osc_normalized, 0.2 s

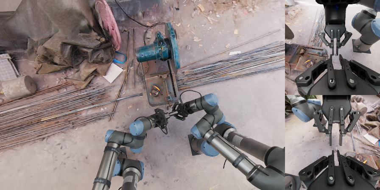R 262 -119 322, -12 69 -71, 98 18 0, 13. L 256 -84 348, 12 -70 -71, -99 -17 0, 28. Camera 252 84 1467, 15 -3 -99, -18 -98 0

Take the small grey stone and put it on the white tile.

[0.000, 0.000, 0.000, 0.000, 0.000, 0.000, 1.00, 0.002, -0.013, -0.015, 0.000, 0.000, 0.000, 0.37]
